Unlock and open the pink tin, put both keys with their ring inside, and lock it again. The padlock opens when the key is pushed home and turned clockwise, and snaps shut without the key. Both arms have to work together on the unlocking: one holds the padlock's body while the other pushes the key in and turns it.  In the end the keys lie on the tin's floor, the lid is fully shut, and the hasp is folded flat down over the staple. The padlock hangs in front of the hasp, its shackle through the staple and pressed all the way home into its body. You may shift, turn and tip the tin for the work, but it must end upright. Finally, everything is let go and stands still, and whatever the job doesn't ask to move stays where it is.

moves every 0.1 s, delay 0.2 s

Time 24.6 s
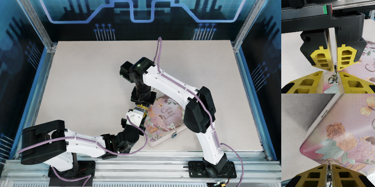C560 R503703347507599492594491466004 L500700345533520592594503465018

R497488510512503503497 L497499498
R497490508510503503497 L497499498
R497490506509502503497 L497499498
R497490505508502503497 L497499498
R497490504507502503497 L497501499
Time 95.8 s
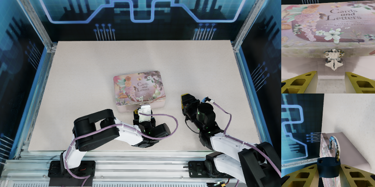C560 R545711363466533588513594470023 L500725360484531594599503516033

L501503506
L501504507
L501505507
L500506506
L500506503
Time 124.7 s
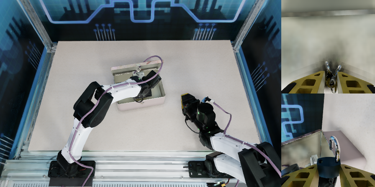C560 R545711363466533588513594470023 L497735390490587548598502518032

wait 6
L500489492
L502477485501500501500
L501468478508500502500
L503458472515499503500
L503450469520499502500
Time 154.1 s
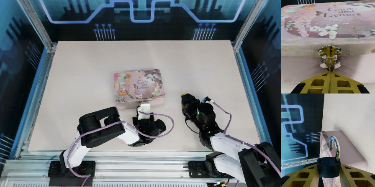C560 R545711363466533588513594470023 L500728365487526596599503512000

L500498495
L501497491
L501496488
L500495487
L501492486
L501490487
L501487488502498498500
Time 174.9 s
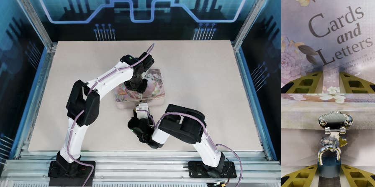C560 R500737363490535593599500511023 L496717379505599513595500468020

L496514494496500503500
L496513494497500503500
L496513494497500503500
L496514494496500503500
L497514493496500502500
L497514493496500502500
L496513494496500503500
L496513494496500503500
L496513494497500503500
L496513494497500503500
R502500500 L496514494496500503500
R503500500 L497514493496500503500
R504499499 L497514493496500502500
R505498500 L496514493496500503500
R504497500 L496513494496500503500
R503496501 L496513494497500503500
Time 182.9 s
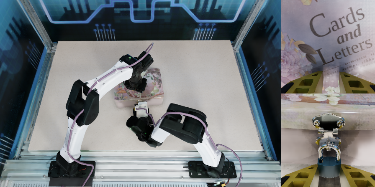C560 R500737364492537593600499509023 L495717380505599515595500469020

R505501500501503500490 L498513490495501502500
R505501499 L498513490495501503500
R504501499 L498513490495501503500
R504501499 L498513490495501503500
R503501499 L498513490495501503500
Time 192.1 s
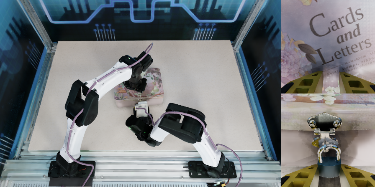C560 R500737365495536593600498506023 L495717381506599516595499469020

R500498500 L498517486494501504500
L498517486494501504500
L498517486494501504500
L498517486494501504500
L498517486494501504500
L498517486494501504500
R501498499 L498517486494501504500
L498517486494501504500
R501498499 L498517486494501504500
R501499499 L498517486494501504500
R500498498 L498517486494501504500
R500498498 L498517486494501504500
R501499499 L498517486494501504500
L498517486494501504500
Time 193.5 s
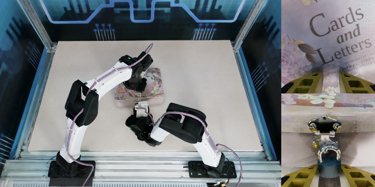C560 R500736365495536593600499506023 L495717381506599516595499469020

L498517486494501504500
L498517486494501504500
L498517486494500504500
L498517486494501504500
L498517486494501504500
R500499499 L498517486494501504500
R500498499 L498517486494501504500
R499497499 L498517486494501504500
R499497500 L498517486494501504500
R499496500 L498517486494501504500
R498495500 L498517486494501504500
R498494500 L498517486494501504500
R497494500 L498517486494501504500
R497494501 L498517486494500504500
R497494501 L498517486494500504500
R496494501 L497517486494500504500
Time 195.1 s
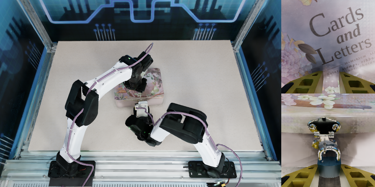C560 R501736365496536593600498506023 L495717381506599516595499469020

R496494501 L497517486494501504500
R496494501 L497517486494501504500
R496494501 L497517486494500504500
R496494501 L497517486494500504500
R496494501 L497517486494500504500
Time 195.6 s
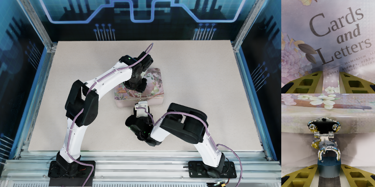C560 R501736365496537593600497506023 L495717381506599516595499469020

R496494501502500503490 L497517486494500504500
R496494501502500503490 L497517486494500504500
R496495501501500503490 L497517486494500504500
R496497501 L497517486494500504500
R497498501 L497517487494500504500
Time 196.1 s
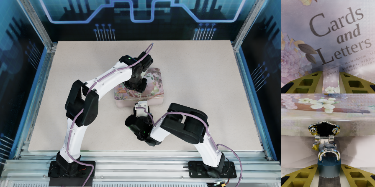C560 R501735365497536593600497505023 L495717380506599516595500469020

R497498501 L497517487494500504500
R496497501 L497517487494501504500
R496497502 L497517486494500504500
R496496502 L497517487494500504500
R495496503 L497517487494500503500
R495495503 L497517487494500504500
R494495504 L497517487494500504500
R494495504 L497517487494500504500
R494495504 L497517487494500503500
R495495504 L498517486494500503500
R495495504 L498517486494500503500
R495495503 L498517486493500503500
R495495503 L498517486493501503500
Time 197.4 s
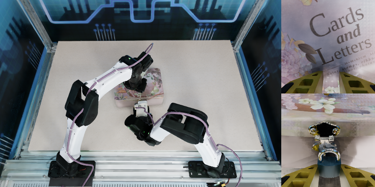C560 R500735365497536593600497505023 L495717381506598516595500469020

R496495503 L498517486493500503500
R497495503 L498517486493501503500
R498495503 L499517486493501503500
R498495503 L499517486493501503500
R499495503 L499517486493500503500
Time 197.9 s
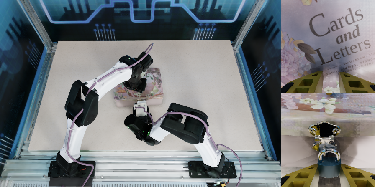C560 R500735365496537593600497506023 L495717381505598517595500469020

R499495503 L499517486493500503500
R499495502 L499517486493501503500
R499496502 L499517486493501503500
R500499502 L499517486493501503500
R500502501 L499517486493501503500
R500504501 L499517486493501503500
R500507500 L499517486493501503500
R500510500 L499517486493501503500
R500513500 L499517486493501503500
R500513500 L499517486493501503500
R501512499 L499517485493501503500
R502512499 L499517485493501503500
R502512499 L499517485493501503500
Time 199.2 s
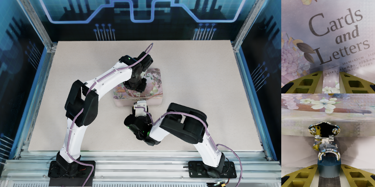C560 R499735365495536593600499506023 L495717381505598517595500469020

R502512499 L499517485493501503500
R502513499 L499517485493501503500
R503512498 L499517485493501503500
R505512498500501497490 L499517485493501503500
R506511497499500495490 L499517485493501503500
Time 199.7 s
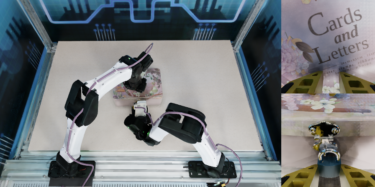C560 R498736366494534594600503506023 L495717381505598517595501469020

R506511497498500495490 L499517485493501503500
R507511496497500494490 L499517485493501503500
R506511496497500494490 L499517485493501503500
R506511497497500494490 L499517485493501503500
R505511497497500494490 L499517485493501503500
R504511497497499494490 L499517485493501503500
R503511497497499494490 L499517485493501503500
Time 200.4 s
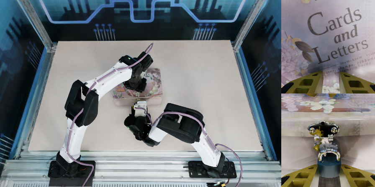C560 R497736366494533594600504505023 L495717381505598517595501469020

R503511497497499494490 L499517485493501503500
R502511497497499494490 L499517485493501503500
R502511497497499495490 L499517485493501503500
R502511497497499495490 L499517485493501503500
R502511497496498495490 L499517485493501503500
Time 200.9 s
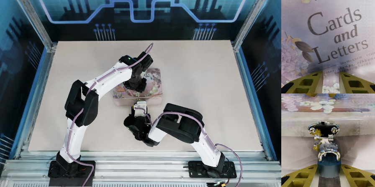C560 R497736366495532595600504504023 L495717381505598517595501469020

R502511497496498495490 L499517485493501503500
R502511497496498495490 L499517485493501503500
R502511497496498495490 L499517485493501503500
R503511497497498496490 L499517485493501503500
R503510497497498496490 L499517485493501503500
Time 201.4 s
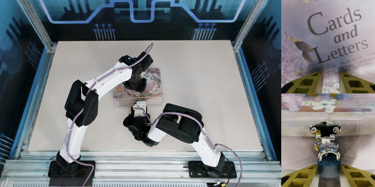C560 R497736366496532595600503504023 L495717381505598517595501469020

R503510497497498496490 L499517485493501503500
R504509497497499496490 L499517485493501503500
R505509497497499496490 L499517485493501503500
R506508498498500496490 L499517485493501503500
R505507498498500497490 L499517485493501503500
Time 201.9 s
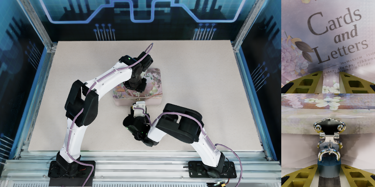C560 R497736366494533594600502505023 L495717381505598517595501469020

R505507498498500497490 L499517485493501503500
R505507498498500497490 L499517485493501503500
R505507498498500497490 L499517485493501503500
R505506498499500497490 L499517485493501503500
R504506498 L499517485493501503500
R504505498 L499517485493501503500
R504505498 L499517485493501503500
R504505498 L499517485493501503500
R504505498 L499517485493501503500
R504505499 L499517485493501503500
R503504498499500498523 L499517485493501503500
R502503498499500498523 L499517485493501503500
R502502498499500498519 L494505484493501503500
R496493500 L489494484493501503500
R496493500 L484483483493501503500
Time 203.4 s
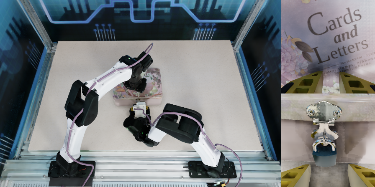C560 R498739365496536593600498505044 L495717381505598517595501469020

R495491500 L480471482493501503500
R495487493 L478460482494501503500
R495484487 L477449488497500501500
R496479478 L485451495
R498475474502500503500 L490458497503500497500
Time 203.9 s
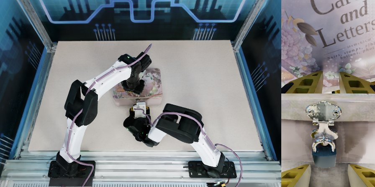C560 R498739364496536593600498505044 L490715376500600507595502468020

R500472476502502504500 L495464497504501497500
R500473486503503506500 L497465498505501497500
R499471491504504507500 L498465500506501496500
R498470493505505509500 L499465501506501496500
R497468493506505510500 L500468502506500496500
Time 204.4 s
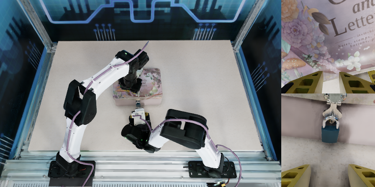C560 R499738354495540591599491510044 L488713375499600505595503468020

R496467494506505511500 L500476502505500497500
R496467495506505511500 L499489500
R496467496506505511500
R496468495507504511500 L499505500
R495469496507504511500 L500505501
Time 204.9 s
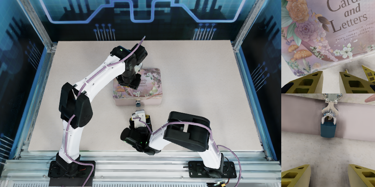C560 R499736350495541591599491509044 L488703376503599511595500468020

R495470498506504510500 L500505501
R495471501506504511500 L500505500
R494471503506504511500 L500504500
R493471504507504512500 L500504500
R493471504506504511500 L500504500
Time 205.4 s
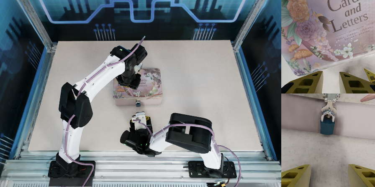C560 R500735348495541591599490509044 L488703376503599511595500468020

R493471504506504512500 L500504500
R493474503506504510500 L500504500
R494483502504502508500 L500504500
R495491502503501505500 L500504500
R494494502501500504500 L500504500
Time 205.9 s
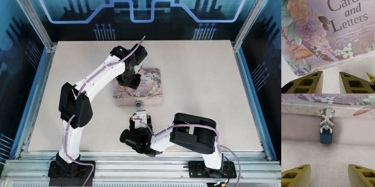C560 R500730349496536593600496506044 L488703376503599511595500468020

R494495502501500503500 L501503501
R495497501 L501503501
R495497501 L501503501
R496498501 L501503501
R498499501 L500503501
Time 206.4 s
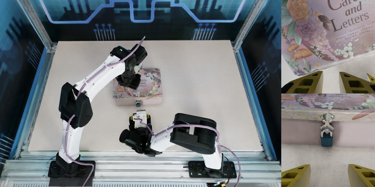C560 R499729349496535594600498505044 L488704375503599510595501468020

L500502500
hold
hold
hold
hold
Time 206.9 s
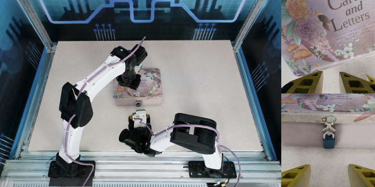C560 R498728349495534594600500505044 L488704375503599510595501468020

hold
hold
hold
hold
hold
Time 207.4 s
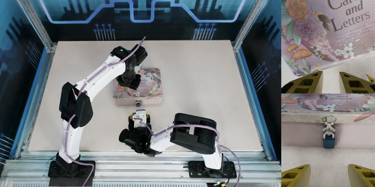C560 R498728349495534594600500505044 L488704375502600510595501468020

hold
hold
hold
hold
hold
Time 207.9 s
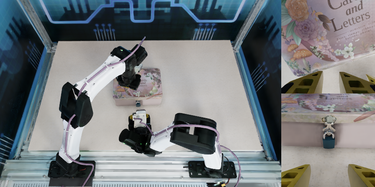C560 R498728349495534594600500505044 L488704375502600510595501468020

done
